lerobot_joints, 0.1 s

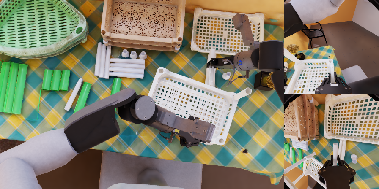R joints 33 34 -43 -71 102 65 -31, 453 -158 73, 7 40 -91, 4 -91 -40, 15. L joints -18 29 58 -112 0 31 -54, 205 -118 181, -19 -75 -64, -97 25 -1, 13. Camera 174 56 1079, 16 1 -99, 9 -100 0
{"right_j1.pos": 33.3, "right_j2.pos": 34.1, "right_j3.pos": -42.8, "right_j4.pos": -70.6, "right_j5.pos": 101.6, "right_j6.pos": 65.2, "right_j7.pos": -31.2, "right_grip.pos": 21, "left_j1.pos": -18.3, "left_j2.pos": 29.3, "left_j3.pos": 58.4, "left_j4.pos": -111.6, "left_j5.pos": 0.2, "left_j6.pos": 30.8, "left_j7.pos": -54.4, "left_grip.pos": 19}

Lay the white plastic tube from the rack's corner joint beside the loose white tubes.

{"right_j1.pos": 34.9, "right_j2.pos": 29.8, "right_j3.pos": -44.7, "right_j4.pos": -64.7, "right_j5.pos": 101.1, "right_j6.pos": 65.6, "right_j7.pos": -31.8, "right_grip.pos": 0, "left_j1.pos": -18.2, "left_j2.pos": 29.4, "left_j3.pos": 58.6, "left_j4.pos": -111.3, "left_j5.pos": 0.2, "left_j6.pos": 31.1, "left_j7.pos": -54.5, "left_grip.pos": 0}
